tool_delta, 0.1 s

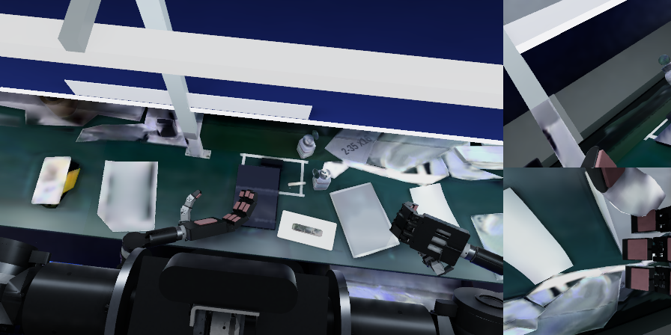R 541 1262 236, -59 79 -16, -29 -2 96, 49, tips -28 91 160, -23 147 174, -34 163 145, -31 182 118. L -126 1292 383, 1 68 73, -90 32 -28, 118, tips -31 -93 163, 56 -218 211, 50 -244 186, 47 -260 152. Camera 1405, 1 94 34, 100 -2 0

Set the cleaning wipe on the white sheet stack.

R481479499501501502499t500500500i500500500m500500500r500501500 L500500500500500500499t501499499i500500500r500500500
